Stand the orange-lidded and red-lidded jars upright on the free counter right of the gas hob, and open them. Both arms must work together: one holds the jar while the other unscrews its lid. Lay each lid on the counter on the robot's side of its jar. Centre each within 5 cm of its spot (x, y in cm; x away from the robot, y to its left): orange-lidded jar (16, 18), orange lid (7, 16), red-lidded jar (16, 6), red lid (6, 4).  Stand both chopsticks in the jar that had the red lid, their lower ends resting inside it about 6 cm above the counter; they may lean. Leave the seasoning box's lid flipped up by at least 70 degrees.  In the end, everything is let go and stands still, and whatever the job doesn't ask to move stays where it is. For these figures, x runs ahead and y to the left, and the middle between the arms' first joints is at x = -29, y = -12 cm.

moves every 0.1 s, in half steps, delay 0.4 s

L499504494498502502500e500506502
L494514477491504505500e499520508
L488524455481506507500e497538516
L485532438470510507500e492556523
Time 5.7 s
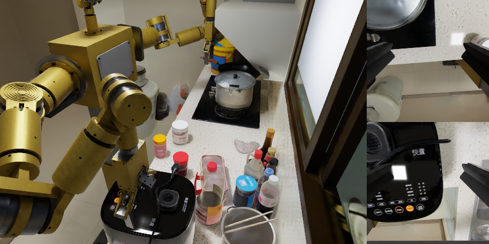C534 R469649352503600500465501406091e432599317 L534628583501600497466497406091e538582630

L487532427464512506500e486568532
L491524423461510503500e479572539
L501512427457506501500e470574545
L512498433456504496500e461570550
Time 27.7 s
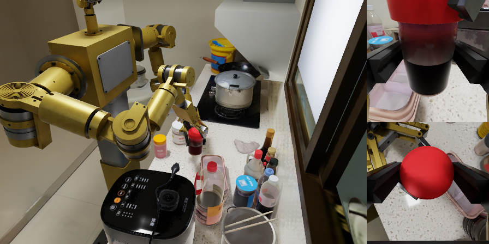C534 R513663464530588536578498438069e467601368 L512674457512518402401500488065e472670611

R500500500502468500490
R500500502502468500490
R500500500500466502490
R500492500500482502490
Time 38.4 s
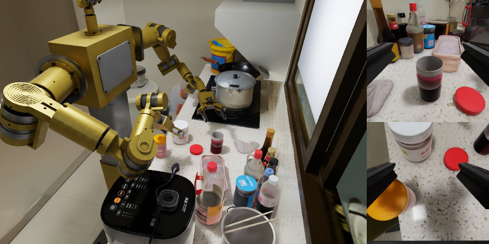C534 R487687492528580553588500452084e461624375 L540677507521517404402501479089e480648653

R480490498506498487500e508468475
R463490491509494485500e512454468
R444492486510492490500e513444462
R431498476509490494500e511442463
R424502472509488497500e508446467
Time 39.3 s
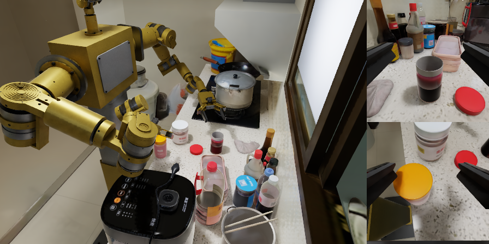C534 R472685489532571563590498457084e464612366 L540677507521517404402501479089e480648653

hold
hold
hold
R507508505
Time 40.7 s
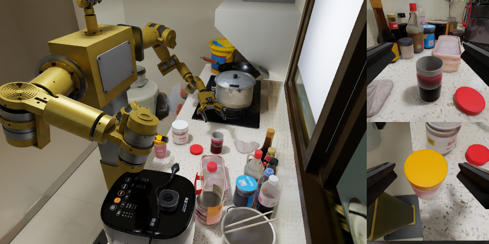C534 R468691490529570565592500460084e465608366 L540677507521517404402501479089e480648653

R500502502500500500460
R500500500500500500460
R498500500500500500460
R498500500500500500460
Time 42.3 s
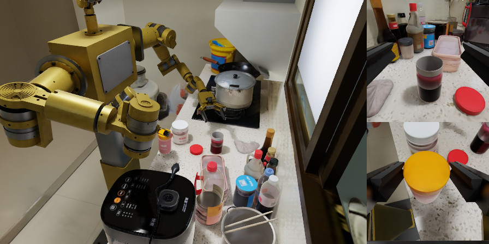C534 R476681488540571558582499443064e468603374 L540677507521517404402501479089e480648653

R521494494500512500490e505480515
R528490493500512498490
R525492496500512498490
R525492494500512500490
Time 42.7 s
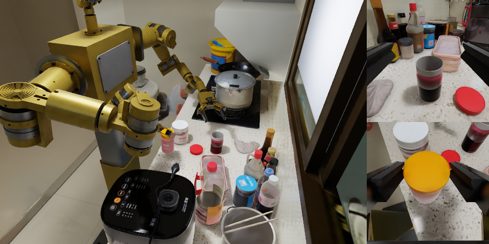C534 R480680487545571554577500437064e468602376 L540677507521517404402501479089e480648653

R514494499500508500490e504484513
R517494495500510500490e503482515
R523492494500510498490
R525492494500512498490
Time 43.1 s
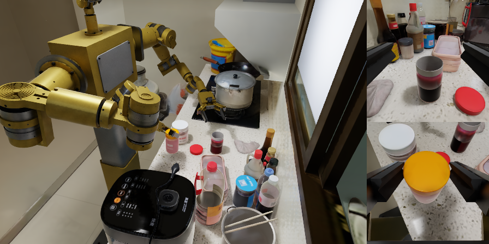C534 R486678485550571550571499429064e469600379 L540677507521517404402501479089e480648653

R524494492500514500490
R523492494500512500490
R517494497500508500490e502482513
R517494497500508500490e502480513
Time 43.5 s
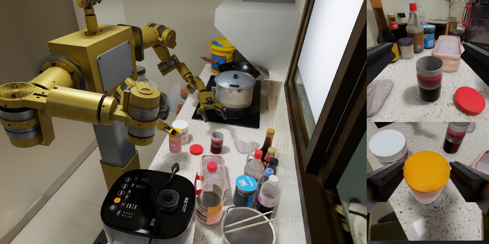C534 R490677484554571545565499424064e469598381 L540677507521517404402501479089e480648653

R523490494500512500490
R525490494500514500490
R525492494500512498490
R525492494500512498490
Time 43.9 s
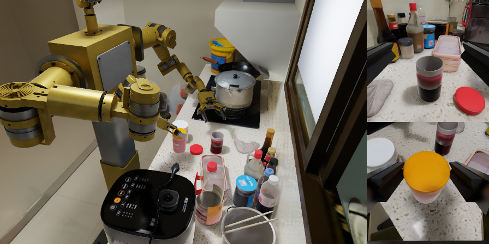C534 R495676482558571540558500418064e470597384 L540677507521517404402501479089e480648653

R515494497500508500490
R532476491502518500490
R556458482500532500490
R562442485500534500490
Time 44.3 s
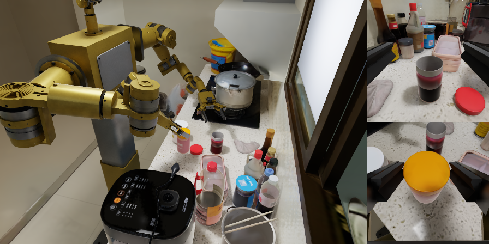C534 R500674480562571534549499413064e470595388 L540677507521517404402501479089e480648653

R561434489502534500490
R536460494500518498490
R508488503
hold
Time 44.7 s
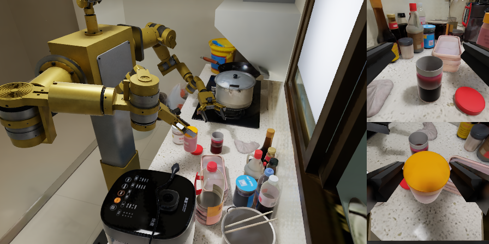C534 R509668477567571523533499406064e470593392 L540677507521517404402501479089e480648653

hold
hold
L467496468500506500500e510506490
L393480404500522502500e536516468
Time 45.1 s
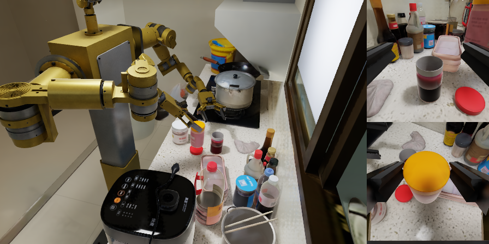C534 R516661476569570515522499402064e469589397 L540677507521517404402501479089e480648653

L343460368498530500500e556520449
L375458401497524495500e548514456
L444476460498512498500e522506480
L491492492
hold
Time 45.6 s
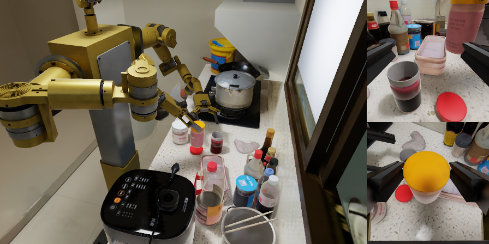C534 R516661476569570515522499402064e469589397 L525676495511519402401499488089e484649650

hold
hold
L502502488
L502504476
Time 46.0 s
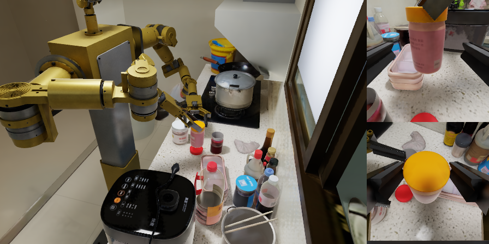C534 R516661476569570515522499402064e469589397 L513672486504518402400500496089e489651645

L501502470
L501500470
L502500476
L502502476
L501502472
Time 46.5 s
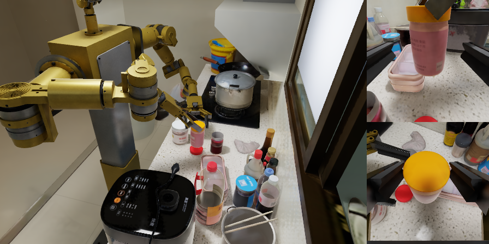C534 R516661476569570515522499402064e469589397 L514672483504518402400501496089e491652642

Re500516498 L501500470
Re500516498 L501502472
R498502502 L500502476
L499500484
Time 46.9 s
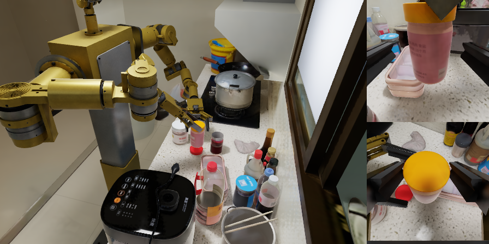C534 R516661476569570515522499402064e469589397 L514673477504518402400501496089e493654638

L500500488
L501500494500500500460
L500500498500500502460
L500500500500500502460
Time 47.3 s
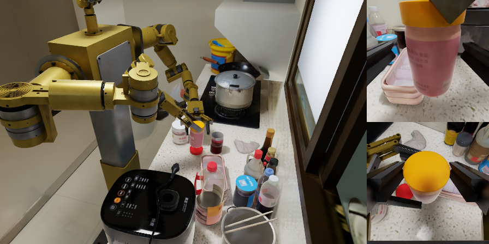C534 R515662476569571515522499402064e469591397 L515673472504517402400501496089e496655633

L500500500500500500460
L500500500500500500460
L500502500500500500460
R500500502500484500490
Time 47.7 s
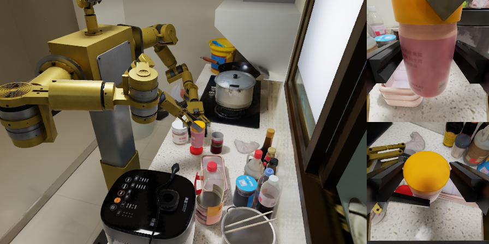C534 R516661476570570515522499402064e469591397 L514673471503517402400501497065e496656632

R499500504500468500490
R503500494502466500490
R503500492502466500490
R506500491500466500490
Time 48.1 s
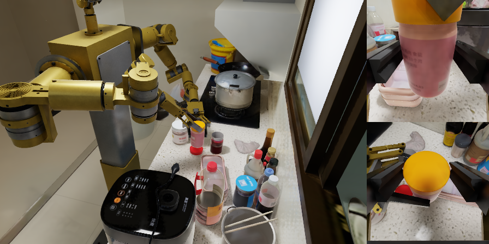C534 R516661476569570516524499403064e469591395 L514674471503517402400500497065e496656632

R505500493500466500490
R505500493502468502490
R506500491502468502490
R508500491502468500490
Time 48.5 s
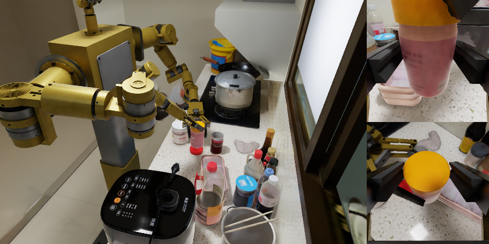C534 R516662477562570535551498414064e469590377 L514674471503518402400500497065e496656632

R506500491502468500490
R505502493500468502490
R505502495500470502490
R505502497502470502490
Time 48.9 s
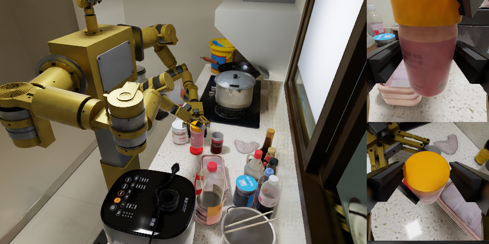C534 R515661477549571551574498432063e466590362 L514674471503518402400500497065e496656632

R502502498502468502490
R502502498501468504490
R500502500501466504490
R502502500502466502490
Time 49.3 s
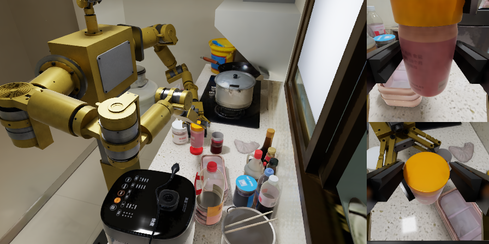C534 R515661478533571562590497456063e463592354 L514674471503517402400501497065e496656632

R502500502502468502490
R499500504502466502490
R499500506502466502490
R501500506500466502490
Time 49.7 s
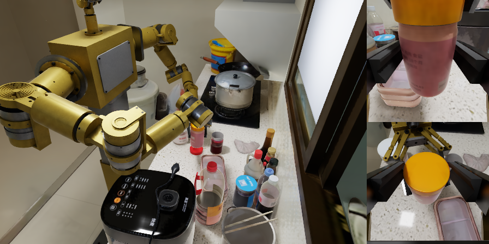C534 R515660478514571569598498483063e464599357 L514674471503517402400500497065e496656631

R499498508500466502490
R498490510500482502490
R500482510
R502488502
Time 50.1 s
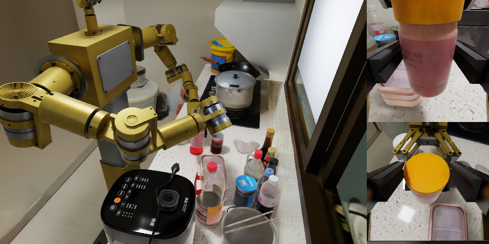C534 R514661478494570571599498510064e467601369 L514674471503518402400500497065e496656631

R500490500
R500488500
R500488500
R500488500
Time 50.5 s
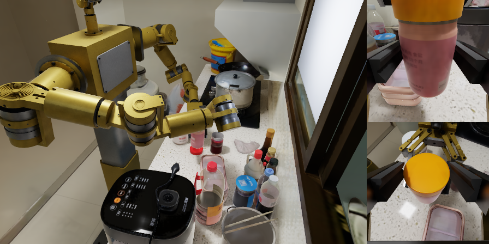C534 R514660478485571569598499522064e469598381 L514674471504518402400500496065e496656631

R500490498
R500490500
R502492500
R502492500
